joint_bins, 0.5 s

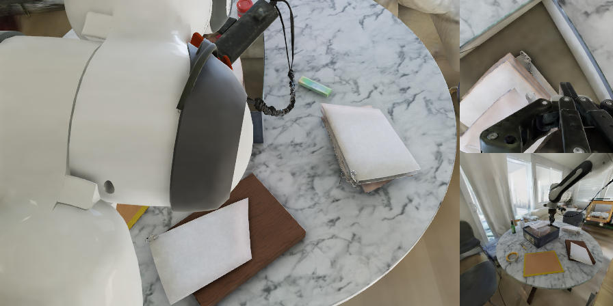R joints -30 23 26 -107 -11 129 -56, 628 -63 165, 0 2 -100, -83 56 1, 1. Camera -10 -192 869, 55 10 -83, 5 -99 -9

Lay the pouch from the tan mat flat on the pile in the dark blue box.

128 131 128 127 126 131 129 0
